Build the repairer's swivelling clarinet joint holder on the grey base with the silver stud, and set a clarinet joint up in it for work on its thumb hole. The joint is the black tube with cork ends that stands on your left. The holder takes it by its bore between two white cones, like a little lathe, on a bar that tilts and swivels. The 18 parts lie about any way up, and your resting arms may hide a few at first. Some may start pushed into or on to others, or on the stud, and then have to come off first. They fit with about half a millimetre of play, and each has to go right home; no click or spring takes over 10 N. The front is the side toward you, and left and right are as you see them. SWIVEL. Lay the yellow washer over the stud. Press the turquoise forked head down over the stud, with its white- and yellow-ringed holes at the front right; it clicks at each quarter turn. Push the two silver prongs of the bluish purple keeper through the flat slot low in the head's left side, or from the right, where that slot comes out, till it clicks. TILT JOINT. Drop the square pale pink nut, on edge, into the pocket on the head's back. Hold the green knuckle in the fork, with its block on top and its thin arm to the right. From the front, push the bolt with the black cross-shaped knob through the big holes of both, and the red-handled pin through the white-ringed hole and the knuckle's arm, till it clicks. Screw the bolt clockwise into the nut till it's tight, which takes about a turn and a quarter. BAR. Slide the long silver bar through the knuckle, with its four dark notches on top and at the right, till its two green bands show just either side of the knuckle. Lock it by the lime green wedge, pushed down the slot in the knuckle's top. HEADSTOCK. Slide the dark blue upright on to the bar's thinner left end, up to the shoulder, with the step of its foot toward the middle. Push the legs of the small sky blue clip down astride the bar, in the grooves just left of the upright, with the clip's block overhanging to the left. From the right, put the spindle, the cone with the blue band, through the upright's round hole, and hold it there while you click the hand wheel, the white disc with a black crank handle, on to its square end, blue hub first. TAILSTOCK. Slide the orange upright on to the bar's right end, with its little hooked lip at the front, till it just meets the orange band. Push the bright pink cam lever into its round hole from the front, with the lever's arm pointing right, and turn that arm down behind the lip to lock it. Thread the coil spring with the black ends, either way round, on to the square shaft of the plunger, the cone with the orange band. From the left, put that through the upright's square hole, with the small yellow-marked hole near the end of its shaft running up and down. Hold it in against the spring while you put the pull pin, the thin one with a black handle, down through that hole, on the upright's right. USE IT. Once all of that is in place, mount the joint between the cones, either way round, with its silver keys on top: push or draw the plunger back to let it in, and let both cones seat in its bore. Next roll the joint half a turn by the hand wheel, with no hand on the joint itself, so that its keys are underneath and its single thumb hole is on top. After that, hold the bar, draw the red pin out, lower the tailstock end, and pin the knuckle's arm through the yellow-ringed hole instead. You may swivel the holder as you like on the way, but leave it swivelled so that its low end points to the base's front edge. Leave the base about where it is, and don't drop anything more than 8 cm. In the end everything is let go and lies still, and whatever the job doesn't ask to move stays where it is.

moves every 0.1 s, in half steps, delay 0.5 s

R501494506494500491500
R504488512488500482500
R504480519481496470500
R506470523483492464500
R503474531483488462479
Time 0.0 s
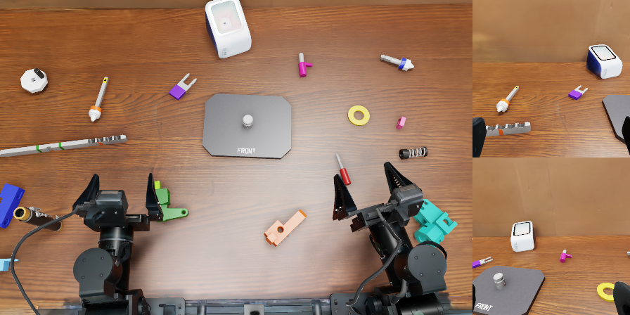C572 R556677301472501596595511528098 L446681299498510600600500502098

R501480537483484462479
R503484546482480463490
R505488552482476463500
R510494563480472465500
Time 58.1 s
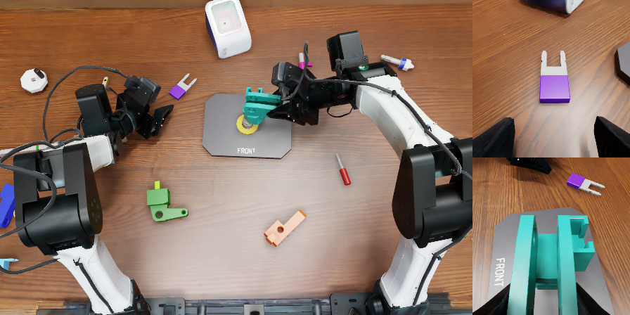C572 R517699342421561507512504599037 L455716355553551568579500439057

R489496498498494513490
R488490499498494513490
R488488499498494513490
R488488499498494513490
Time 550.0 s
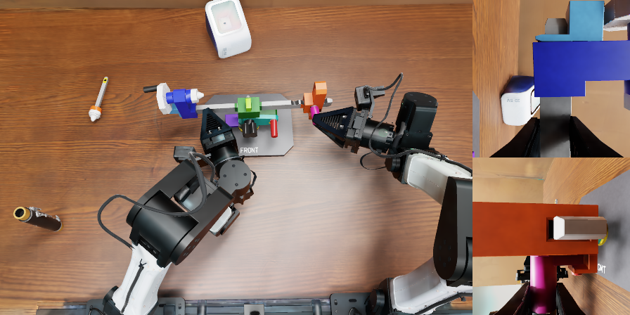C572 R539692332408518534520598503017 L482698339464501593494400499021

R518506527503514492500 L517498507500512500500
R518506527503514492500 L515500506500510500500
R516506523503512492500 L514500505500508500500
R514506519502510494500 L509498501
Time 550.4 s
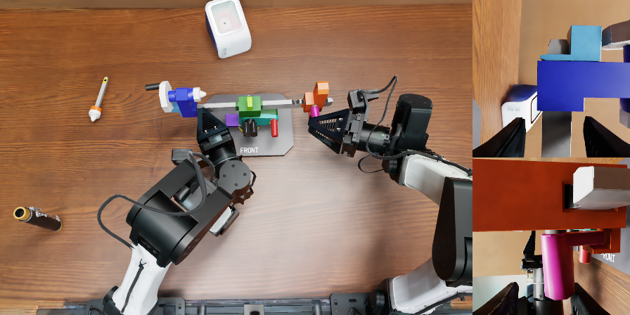C572 R536691329405515527516599502037 L480698338460501591494400499042

R511502515501508496500 L506498502
R509500511502506497500 L504500501
R504498508
R502496504
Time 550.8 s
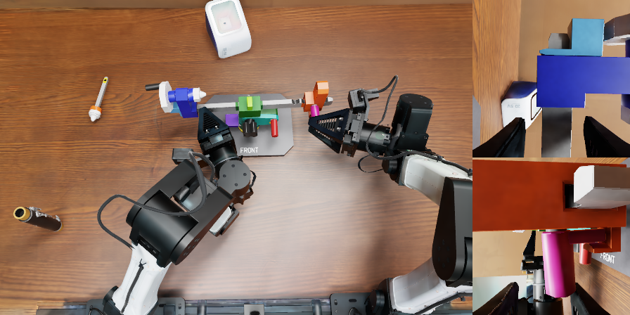C572 R537691329405516529517598502037 L481698339462501592494400499042

R501496503
R502496501
R499496502
R499496502
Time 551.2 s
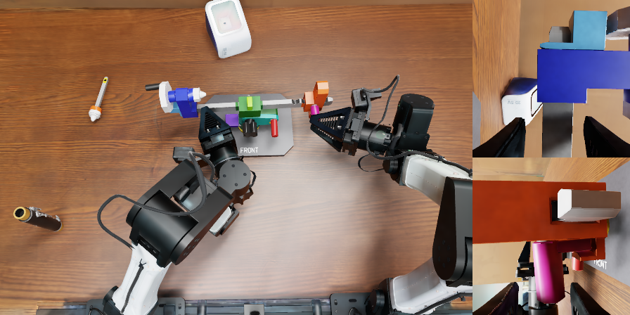C572 R538692331407518532520598502037 L482698339463501593494400499042

R499496502
hold
hold
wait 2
R509502497 L505500489
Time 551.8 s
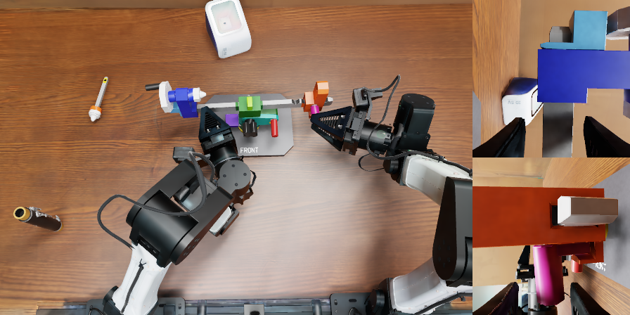C572 R538692331407518533520598502037 L482698339464501593494400499042

R522504496499500497500 L510500478
R537502489 L514496466
R543494486508496496500 L516492455
R541488487511496495500 L518462466501498498510
R538486490513498492500 L522438481501498498510
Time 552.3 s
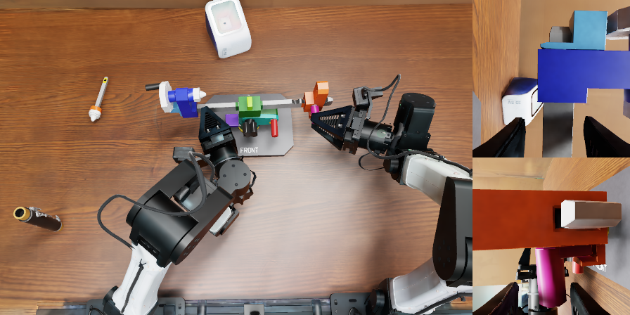C572 R538692332407518533520598502037 L482698339464501593494400499042

R524488493515498493500 L513444492503498499505
R514498497507498490512 L513438495505498496500
R506510499495500487512 L518434498
R506520502486504481505 L527412499
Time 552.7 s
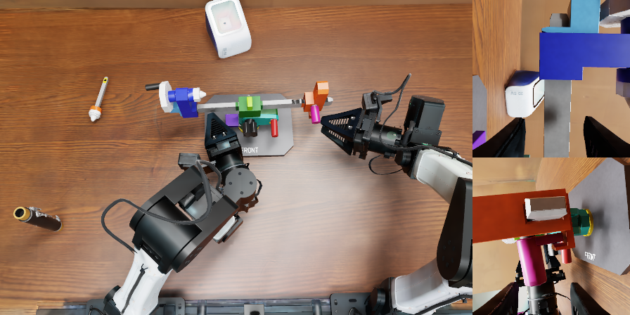C572 R545694330408523533521597491037 L486697335466502594495400500045

R505518503491504484500 L522424500509498494500
R506522502488506482500 L515428496506500495500
R504524501482506483500 L512432493
R506526502478508480500 L516406491505500496500
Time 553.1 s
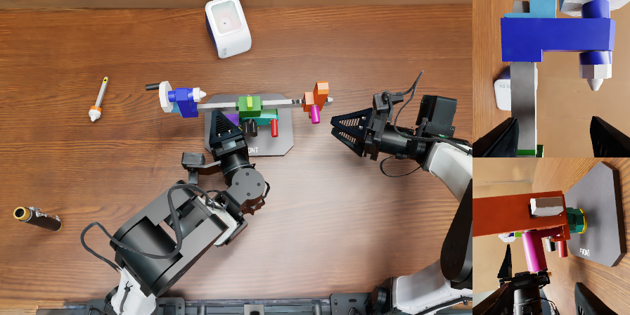C572 R549693329409526533524597490046 L489689333466502594496400501052

R506520502484508484500 L513418495510500492500
R504524501482508483500 L506424495506500499500
R502526497478508483500 L501428496498500511500
R502528497472510481500 L499404494498502511500
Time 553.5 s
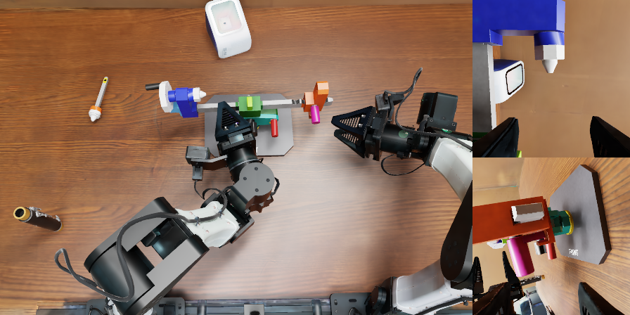C572 R550695330413535534530594482048 L492679332467502594497400501052

R502520497480508484500 L501416496
R507524497478510480500 L492422504498504513500
R511528495473514476500 L485430514490506529500
R507526497478512480500 L487436515492506526500
